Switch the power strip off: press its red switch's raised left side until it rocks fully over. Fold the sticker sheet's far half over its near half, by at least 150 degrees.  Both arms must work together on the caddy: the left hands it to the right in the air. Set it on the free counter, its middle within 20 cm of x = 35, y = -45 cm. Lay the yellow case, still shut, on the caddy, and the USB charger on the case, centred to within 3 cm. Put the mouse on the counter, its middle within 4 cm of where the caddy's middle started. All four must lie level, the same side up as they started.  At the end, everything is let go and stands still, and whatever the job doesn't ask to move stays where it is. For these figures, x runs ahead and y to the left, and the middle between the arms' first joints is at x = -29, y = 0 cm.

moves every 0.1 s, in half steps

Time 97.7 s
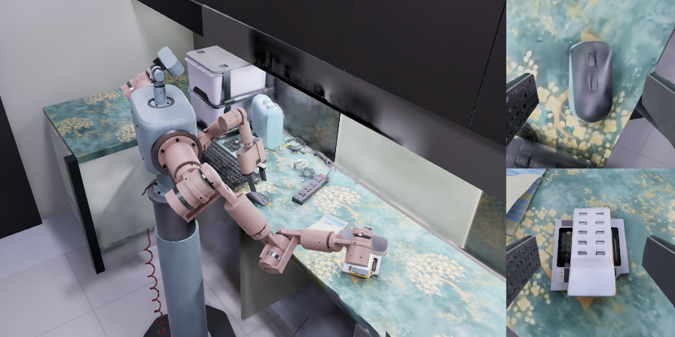C534 R599793556524576560593499463081e524763534 L507802662522597486447500415081e448768706

hold
hold
hold
hold
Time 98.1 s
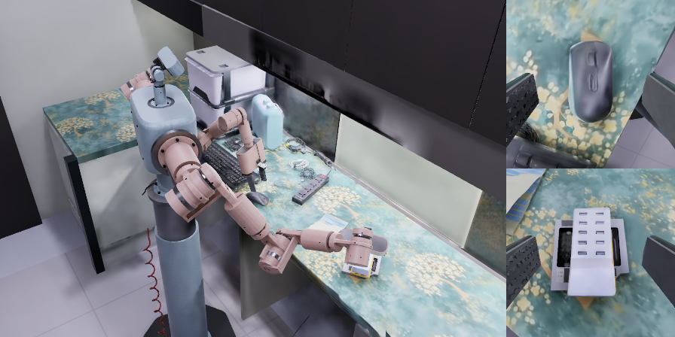C534 R599793556524576560593499463081e524763534 L507802661522597486447500415081e448768706

hold
hold
hold
hold
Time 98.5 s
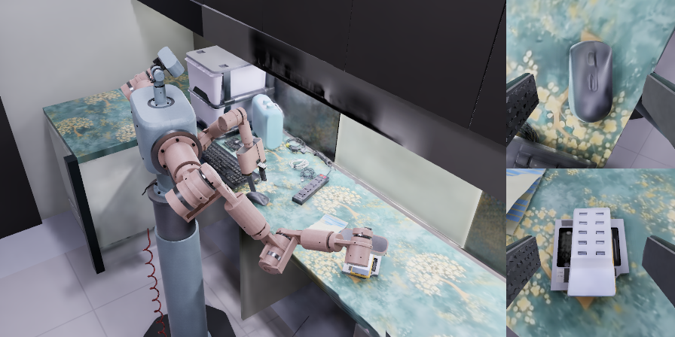C534 R599793556524576560593499463081e524763534 L507802661522597486447500415081e448768706

done
